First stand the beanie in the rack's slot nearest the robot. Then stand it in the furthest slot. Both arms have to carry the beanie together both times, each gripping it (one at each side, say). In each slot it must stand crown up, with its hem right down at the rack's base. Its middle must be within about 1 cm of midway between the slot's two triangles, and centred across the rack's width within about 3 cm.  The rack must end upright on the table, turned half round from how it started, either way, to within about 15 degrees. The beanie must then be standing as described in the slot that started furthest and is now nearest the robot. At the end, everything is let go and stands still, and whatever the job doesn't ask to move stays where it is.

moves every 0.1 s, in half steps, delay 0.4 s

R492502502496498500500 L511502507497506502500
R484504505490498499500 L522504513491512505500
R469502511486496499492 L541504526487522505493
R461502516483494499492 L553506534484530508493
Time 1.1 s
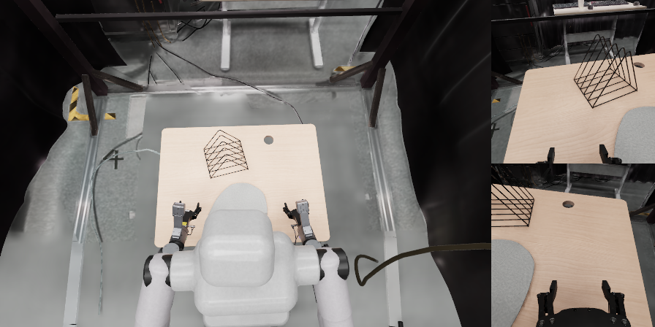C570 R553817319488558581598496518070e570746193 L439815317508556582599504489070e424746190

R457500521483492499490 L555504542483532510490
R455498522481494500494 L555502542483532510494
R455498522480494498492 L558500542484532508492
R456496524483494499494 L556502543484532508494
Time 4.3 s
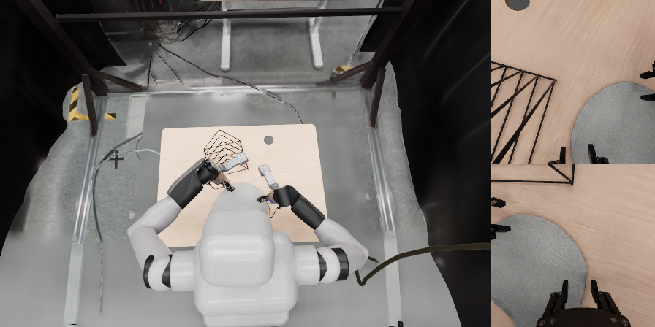C570 R521835328479596518594514532035e593767262 L482835343530595505552488415035e410763280

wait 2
R498508501 L500508500
R499516503 L501518502
R498518504e510488520 L503518501
R497516502e513486525 L503520498
R503518505 L503520498
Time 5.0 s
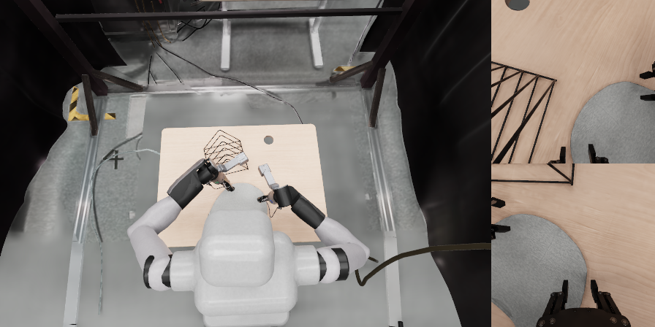C570 R521836329479596518593514533035e594766263 L482836343529595505552488415035e410763280

R502520503 L502522496
R501516502 L502518496
R497512502 L503516498
R497510502e506492517 L503514498
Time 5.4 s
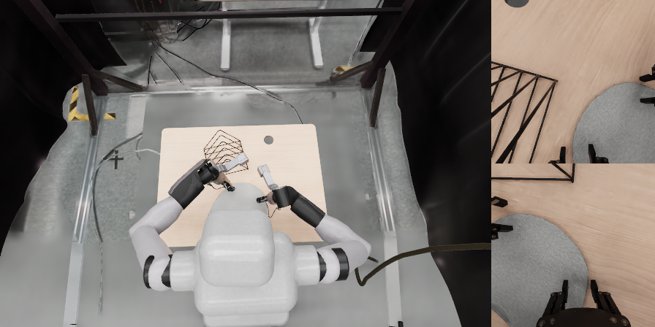C570 R521839329479596518593514533035e595765265 L483839343529595505552488415035e412763280

R500508500e509488518 L502510499
R505504497 L501508497e497494507
R504502495 L497506495e494494506
R504500495e509490511 L496504493
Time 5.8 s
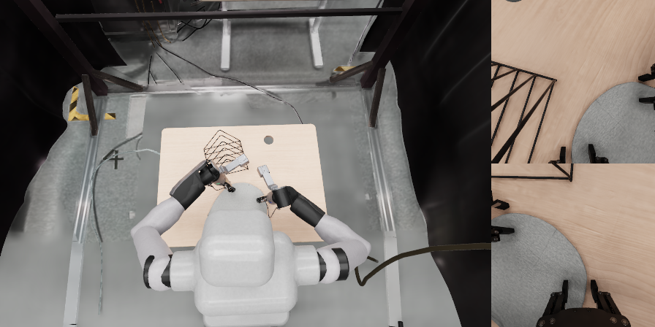C570 R520841330479596519594514532034e595765266 L483842344529595505552488415035e412764280

R504500495499500498466e510488513 L496504493498502501465
R503502498501498497466 L494506494498500501465
R503504501501500497478 L493506500498500501478
R499502498500500500492 L495506496498500501492
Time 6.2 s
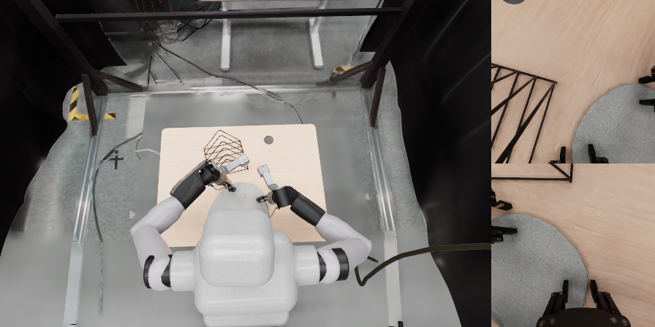C570 R520841330478596519594515532034e596764268 L484842344530595505552488415035e412764280

R500502500500500500492 L496504498498500501492
R500502500500500500492 L497504499500500500492
hold
Re504494507
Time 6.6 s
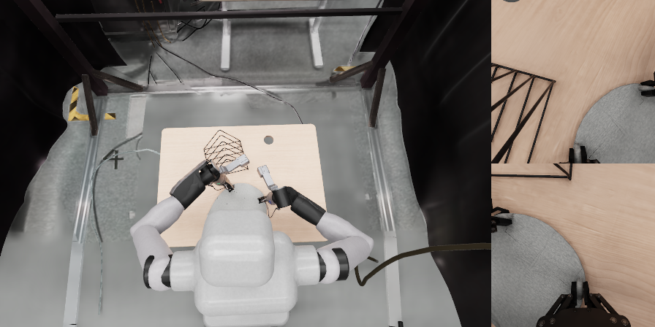C570 R521841329480596519594514533009e597762269 L484842343530595504551488415009e412763280

R500502500e504494507
hold
L500500500
hold
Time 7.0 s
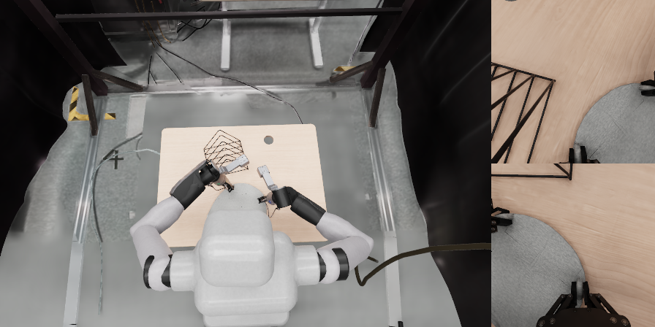C570 R521842329479596519594514532009e597762269 L484843343530595504551488415009e412763280

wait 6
R500496500500502500492 L500496500500502500492
R500492500502504499492 L500494500502504499492
R500482500508502498492 L501484502508504498492
R497476499512500497492 L499474503514500496492
R496466500521496492492 L500462504523498491492
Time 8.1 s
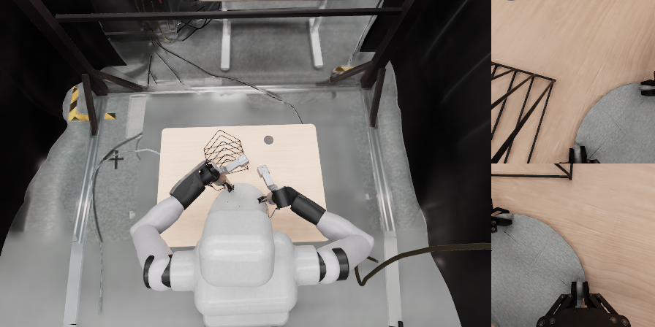C570 R521842329480596518594514532009e597762270 L483843343530595504551487415009e411763280

R496458500527494491492 L500454504528496488492
R490450503532492490492 L497448502532492488492
R492446507533490489492 L496442500536490486492
R487440510534488491492 L491438501537488487492
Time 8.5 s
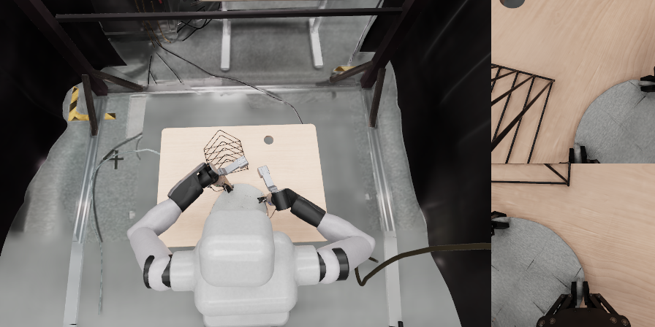C570 R522837330484595528594507532009e598761268 L483839343533594512550494414009e408764275

R487438513533486492492 L488436500535488488492
R484436516533484492492 L488432503533486489492
R483432522534482494492e508494493 L483430503534484491492
R482428525534482494492e510492494 L484428505534482491492
